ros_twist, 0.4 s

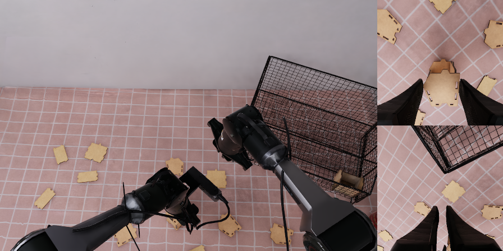R 363 -87 153, 15 9 -98, -77 -62 -17, 12. L 237 28 79, 7 -6 -100, -70 -71 0, 51. Camera 18 8 939, 47 0 -88, 0 -100 1

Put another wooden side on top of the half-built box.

right_twist: {linear: {x: 0.000, y: 0.000, z: 0.000}, angular: {x: 0.00, y: 0.00, z: 0.00}}
right_gripper: {position: 0.011}
left_twist: {linear: {x: 0.000, y: -0.001, z: -0.009}, angular: {x: 0.00, y: 0.00, z: 0.00}}
left_gripper: {position: 0.040}
